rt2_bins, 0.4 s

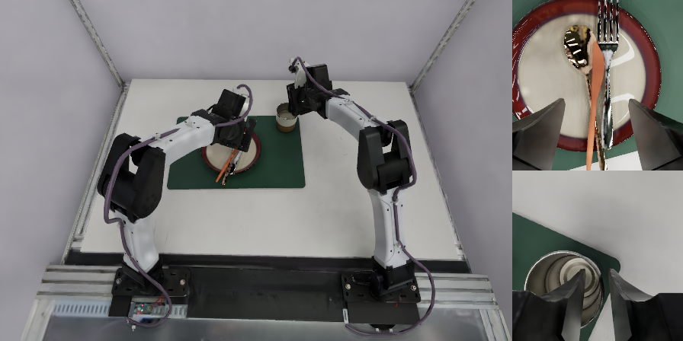R 569 -94 81, 67 37 -65, 44 -90 -6, 28. L 421 98 78, 55 -18 -81, -32 -95 -1, 66. Camera -117 17 853, 49 1 -87, 2 -100 -1

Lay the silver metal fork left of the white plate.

0 128 128 128 128 128 128 172 128 128 128 128 128 128 60
